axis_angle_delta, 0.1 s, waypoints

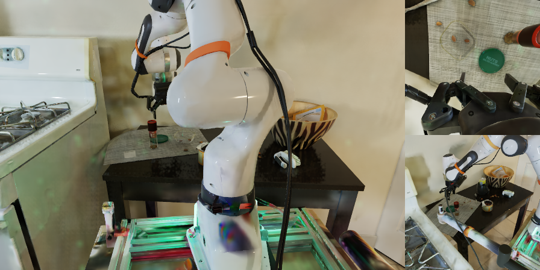R 663 166 104, 3 -2 -100, -32 95 -3, 88. Camera -504 107 501, 92 -9 -38, -9 -100 1

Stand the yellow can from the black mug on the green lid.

position: -3.1 -7.6 6.8; rotation: 0.30 0.87 -0.40 2.6; gripper: 8.8
